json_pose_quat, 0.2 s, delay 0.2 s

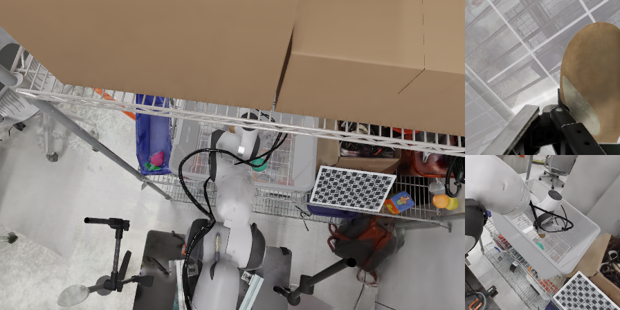R 801 -1 27, 19 7 -98, -82 55 -11, 46. Camera 324 -40 1328, 28 5 -96, 17 -99 0
{"arm": {"position": [0.801, -0.001, 0.027], "rotation": [0.100, -0.472, 0.876, -0.011], "gripper": 0.046}}

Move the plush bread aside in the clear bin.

{"arm": {"position": [0.801, -0.017, 0.070], "rotation": [0.096, -0.431, 0.897, -0.015], "gripper": 0.006}}
